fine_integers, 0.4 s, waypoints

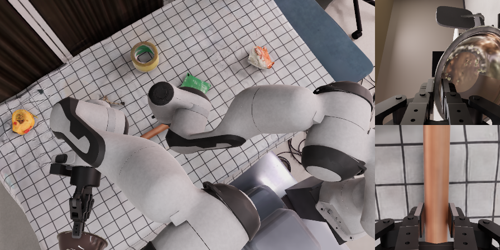R 503 175 37, -1 -3 -100, -100 -7 1, 25. L 281 520 337, -87 50 0, -1 0 -100, 8. Camera 227 242 1184, 20 -10 -97, -44 -90 0
50313,17504,3653,22783,-21260,150,2469,28113,51960,33681,-14115,-8099,8197,843

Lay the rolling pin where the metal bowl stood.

51247,18426,2612,23082,-21172,47,41,28114,51964,33683,-14106,-8098,8177,17
